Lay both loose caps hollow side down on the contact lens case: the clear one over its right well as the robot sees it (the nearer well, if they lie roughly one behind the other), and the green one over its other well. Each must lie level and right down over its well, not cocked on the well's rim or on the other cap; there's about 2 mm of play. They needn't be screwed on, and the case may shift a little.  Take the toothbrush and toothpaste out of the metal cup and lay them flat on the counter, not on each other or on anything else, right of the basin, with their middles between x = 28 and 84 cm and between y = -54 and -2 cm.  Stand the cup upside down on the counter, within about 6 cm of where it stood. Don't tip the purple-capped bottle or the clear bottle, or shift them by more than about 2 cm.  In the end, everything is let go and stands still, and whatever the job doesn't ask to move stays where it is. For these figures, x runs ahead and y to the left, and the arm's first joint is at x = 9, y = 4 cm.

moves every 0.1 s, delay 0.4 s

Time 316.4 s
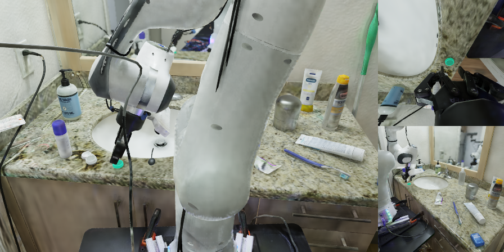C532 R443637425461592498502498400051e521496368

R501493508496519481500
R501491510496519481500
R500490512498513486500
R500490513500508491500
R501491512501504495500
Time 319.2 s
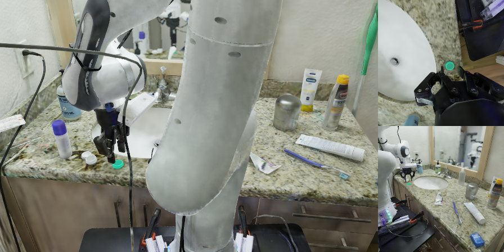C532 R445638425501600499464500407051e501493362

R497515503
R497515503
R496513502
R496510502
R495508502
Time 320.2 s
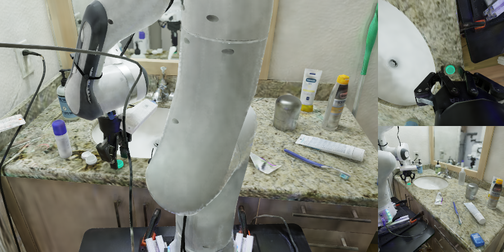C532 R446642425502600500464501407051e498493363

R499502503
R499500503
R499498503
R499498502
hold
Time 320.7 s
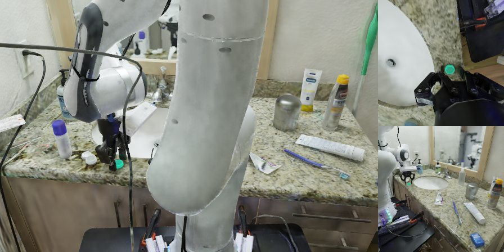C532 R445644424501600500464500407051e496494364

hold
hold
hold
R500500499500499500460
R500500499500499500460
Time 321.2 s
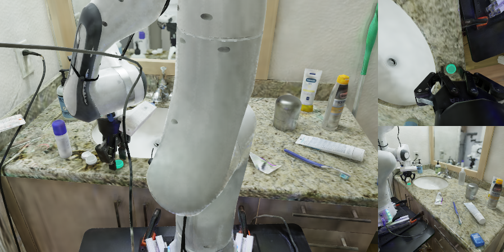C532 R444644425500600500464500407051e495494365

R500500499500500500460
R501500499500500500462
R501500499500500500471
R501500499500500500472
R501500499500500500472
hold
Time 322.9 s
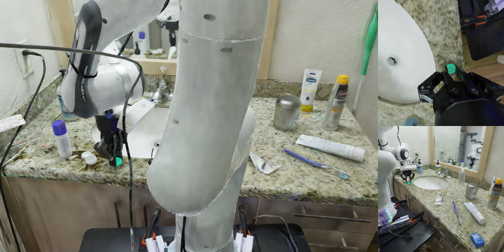C532 R442641426500600500463500407029e496494364

R468504512499511497490
R472505511499510497490
R476505509499508497490
R482504506499506498490
R485504505499506498490
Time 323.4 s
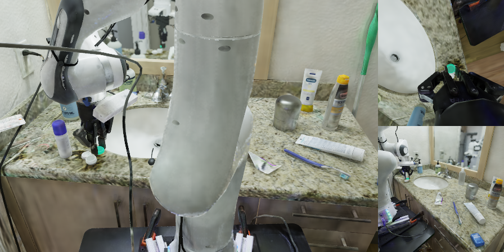C532 R429635430498600501451500413029e492494364

R487504504499506498490
R486504503499505499490
R486504502499505499490
R489507501499504499490
R491509501499503499490
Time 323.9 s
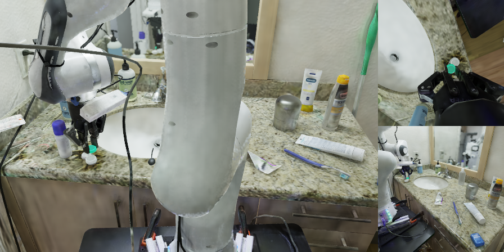C532 R423636434499600501445501416028e485496367

R493508500499503499490
R493506501
R493503501
R493502501
R493501501
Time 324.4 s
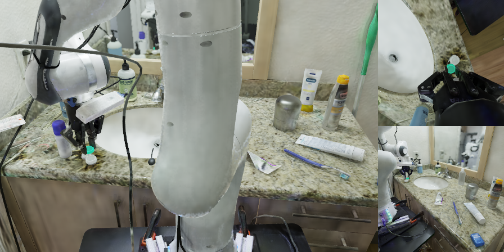C532 R421638434500600501443500418028e482497367

R493501500
R494501500
R496502501
R499501501
hold
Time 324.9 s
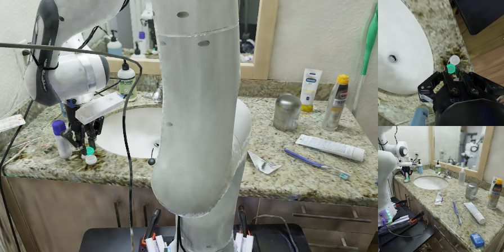C532 R420639434500600501443500418028e481498368

hold
hold
hold
hold
hold
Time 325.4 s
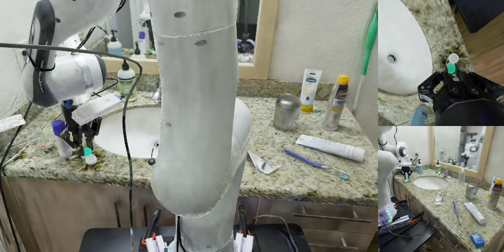C532 R419639434500600501442501419028e480498368

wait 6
R500499499
R499499499
R498499499
R498499499
hold
hold
hold
hold
R500500499500500500518
R500500499500500500518
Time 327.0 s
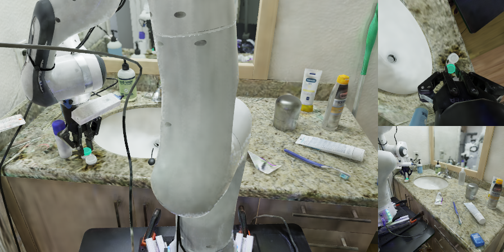C532 R419639434500600500442500419028e480498368

R500500499500500500518
R500500499500500500510
hold
hold
hold
hold
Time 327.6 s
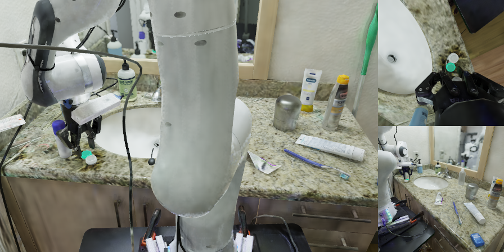C532 R419639434500600500442500419046e480498368

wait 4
R500504499
R500508499
R500510499
R500510500
R500510501
R499509501
R498508501
R497507500
R497507499
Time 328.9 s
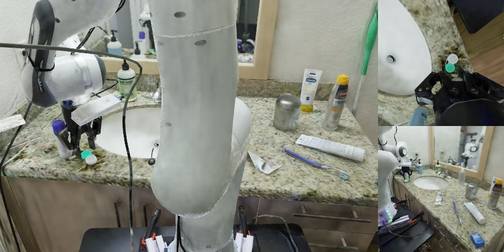C532 R419640433500600500442500419046e480498368

R496506498
R496506498
R495506497
R495506497
R496506498
R498506499
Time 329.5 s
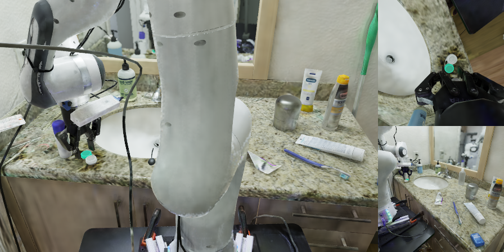C532 R418640432500600500442500418046e479498368

R499506501
R499506501
R499505502
R498505502
R499504502
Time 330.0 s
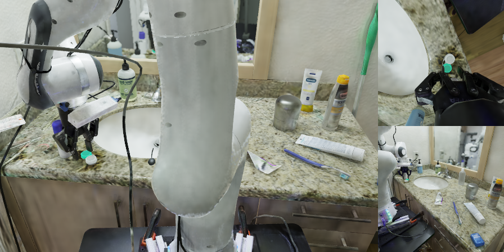C532 R417640431501600500442500418046e479498368

R500504502
R501504501
R501504501
R501503501
R501503501
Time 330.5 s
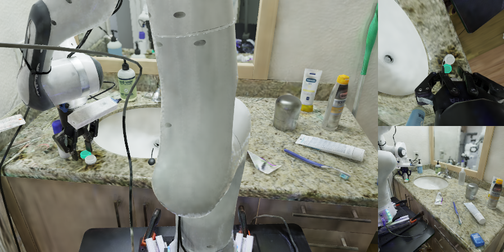C532 R417641431500600500442500419046e479498368

R501503500
R501503500
R501503500
R501503500
R501503500
R502502501
R503500502
R503493503501500500500
R504485503502500501500
R505474503504500505500
R506464502507499509500
R508455498510499514500
R510449494512499518500
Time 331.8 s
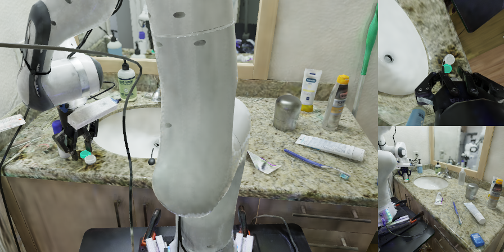C532 R417640432499600501441500419046e480498367

R512449489514499521500
R513450486515498522500
R512462486510498516500
R511473488506498510500
R508481494503498505500
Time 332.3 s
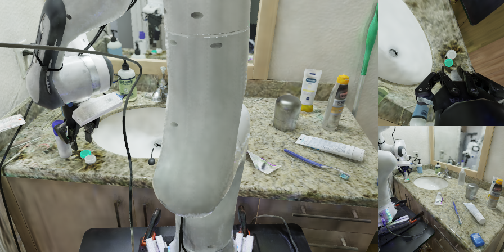C532 R417632435486598512440501420046e488495365

R505485499502499503500
R504488501
R504489502
R504490502
R503493501
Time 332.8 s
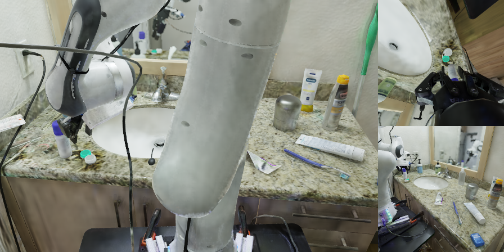C532 R419624431471593521441500419046e503493360

R502496499
R501499498
R501501498
R501502499
hold
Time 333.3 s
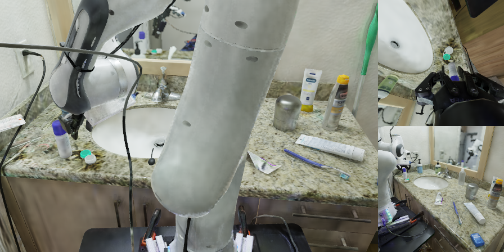C532 R419621432469592523441500419046e506492359

hold
hold
hold
R499500502
R499500502
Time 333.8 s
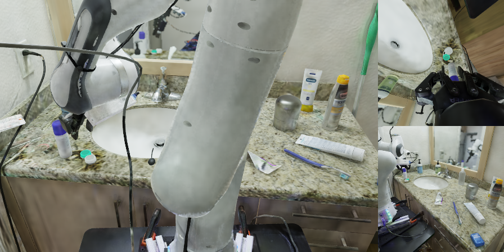C532 R420621431469592522441500419046e507492358

R498500502
R498500502
R498500502
R499500502
hold
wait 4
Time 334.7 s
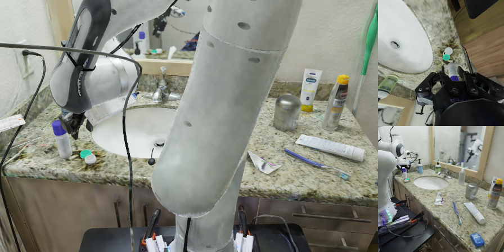C532 R420621431469593522441500419046e507492358

hold
hold
hold
hold
hold
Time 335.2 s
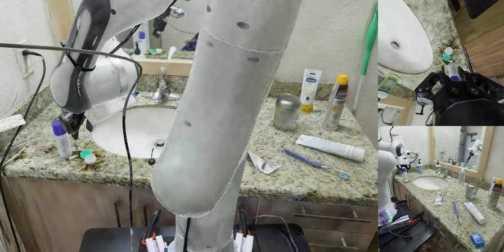C532 R420621431469593522441500419046e507492358

done
